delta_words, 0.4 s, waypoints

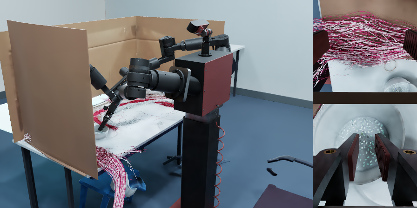R -334 797 1765, -52 84 -18, 5 23 97, 21. L -388 655 1479, -1 100 -3, -82 1 58, 86. Camera 848, 0 34 94, 100 0 0

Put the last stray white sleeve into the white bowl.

R right 19 up 44 away 6 tipaway 0 open 2 L right 0
